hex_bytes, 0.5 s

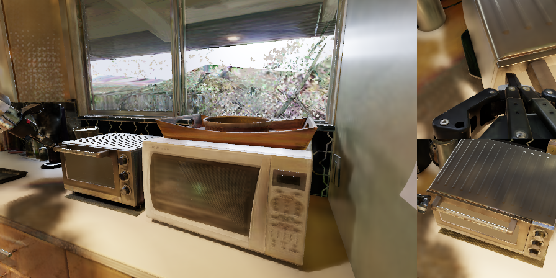R -669 199 865, 43 71 56, 79 0 -61, 0. Camera 439, 0 19 98, 100 0 0

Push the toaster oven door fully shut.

7FB7813A47FC80C7F5A94
